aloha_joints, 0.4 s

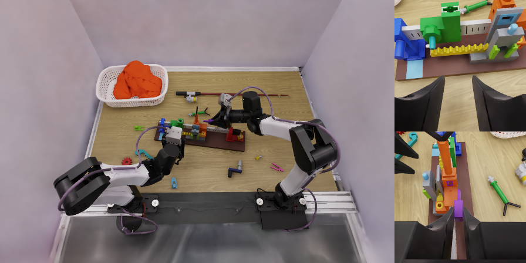R joints 23 97 48 20 -51 -23, 331 -30 121, 21 93 -29, 98 -22 -1, 12. L joints -54 69 13 32 -37 -15, 251 125 75, 91 -23 -33, -25 -97 0, 41. Camera -183 49 938, 49 -1 -87, -1 -100 1
[-0.942, 1.210, 0.221, 0.559, -0.648, -0.265, 0.48, 0.398, 1.688, 0.843, 0.352, -0.891, -0.398, 0.14]

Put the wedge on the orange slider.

[-0.942, 1.210, 0.221, 0.559, -0.648, -0.265, 0.49, 0.414, 1.716, 0.819, 0.432, -0.945, -0.402, 0.00]
